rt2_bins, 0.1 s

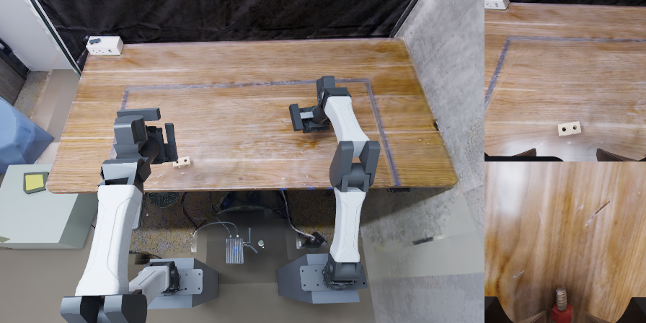R 547 -282 21, 24 13 -96, 95 15 26, 44. L 341 250 218, 75 0 -67, 1 -100 2, 73. Camera -20 22 892, 43 -1 -90, -3 -100 -1

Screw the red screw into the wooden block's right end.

0 129 128 127 128 127 128 111 128 128 128 128 128 128 4
